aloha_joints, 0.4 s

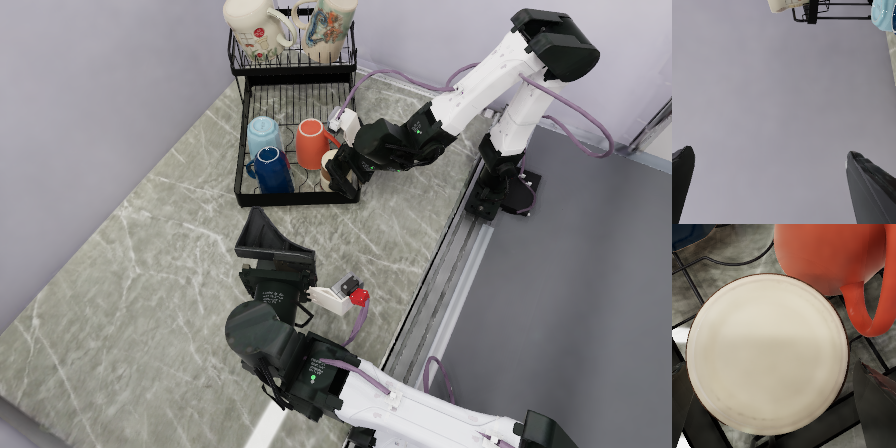R joints 41 84 36 5 35 24, 310 -138 86, 84 -2 -55, 1 -100 6, 86. L joints 4 49 35 9 71 93, 267 173 323, 36 -93 -3, -2 2 -100, 86. Camera 32 390 862, 25 -44 -86, -88 -47 -1
[0.063, 0.849, 0.608, 0.165, 1.247, 1.619, 0.99, 0.718, 1.466, 0.633, 0.087, 0.615, 0.416, 0.99]

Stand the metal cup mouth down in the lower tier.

[0.063, 0.849, 0.609, 0.165, 1.247, 1.619, 1.00, 0.828, 1.181, 0.681, -0.238, 0.707, 0.507, 1.00]
